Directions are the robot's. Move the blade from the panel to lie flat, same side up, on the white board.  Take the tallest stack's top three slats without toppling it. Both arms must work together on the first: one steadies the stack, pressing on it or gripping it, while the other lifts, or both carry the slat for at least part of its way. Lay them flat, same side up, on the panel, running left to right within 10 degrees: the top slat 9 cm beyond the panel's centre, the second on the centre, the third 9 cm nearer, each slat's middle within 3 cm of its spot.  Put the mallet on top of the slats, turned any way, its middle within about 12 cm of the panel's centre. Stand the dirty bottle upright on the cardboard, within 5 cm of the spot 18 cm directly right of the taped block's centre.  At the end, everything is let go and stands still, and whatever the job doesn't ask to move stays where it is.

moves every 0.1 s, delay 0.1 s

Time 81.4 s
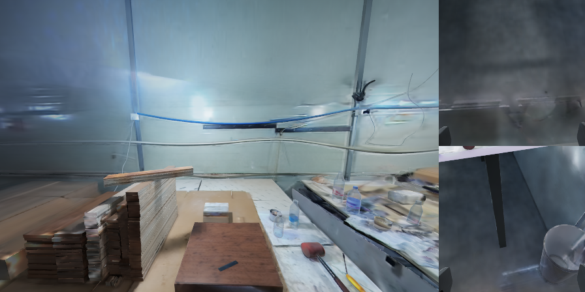C507 R643662279522551583597500474089e569633145 L463673289507571570600500491089e451630142 E500507

R500477500e499477500 L500476500e500477500
R500477500e499477500 L500477500e500477500
R500477500e499477500 L500477500e500477500
R501477500e499477500 L500476500e500477500
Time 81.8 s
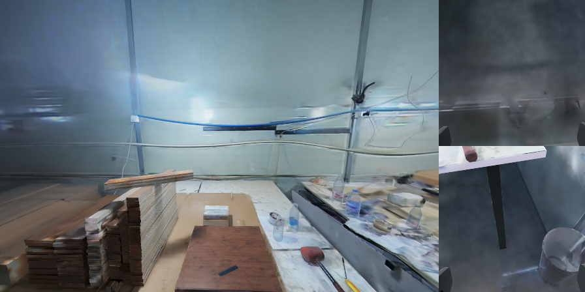C507 R644667279521551583597500475089e572638143 L464677285505571570600500492089e454634139 E500507

R500477500e499477500 L500476500e500477500
R500476500e499477500 L500477500e500477500
R500477500e499477500 L500477500e500477500
R500477500e499476500 L500477500e500477500
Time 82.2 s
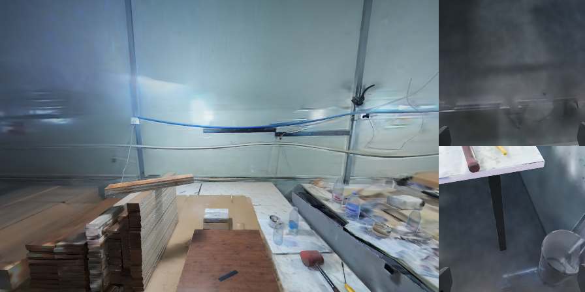C507 R646662282522551583597500474089e572632147 L465672291507571570600500491089e454629145 E500507

R501477500e499476500 L500476500e500477500
R500477500e499476500 L500476500e500477500
R500477500e499477500 L500476500e499477500
R501477500e499477500 L500477500e500477500
